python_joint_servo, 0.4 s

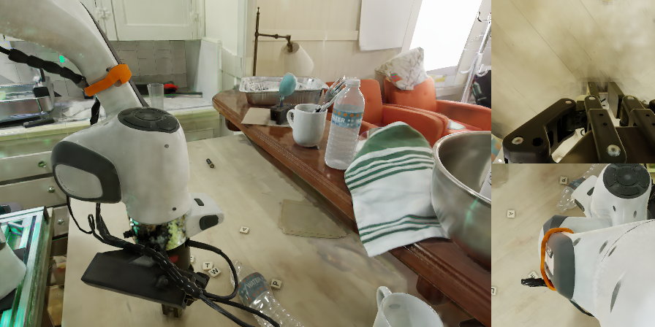R joints -3 4 -31 -156 7 160 -92, 325 -236 15, 0 0 -100, -77 64 0, 17. Camera 280 -588 474, 40 79 -46, 90 -43 3
arm.servo_j([-0.060, 0.076, -0.540, -2.720, 0.124, 2.792, -1.608])
arm.gripper.move(0.017)

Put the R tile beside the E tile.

arm.servo_j([-0.017, -0.091, -0.502, -2.773, -0.110, 2.702, -1.539])
arm.gripper.move(0.000)
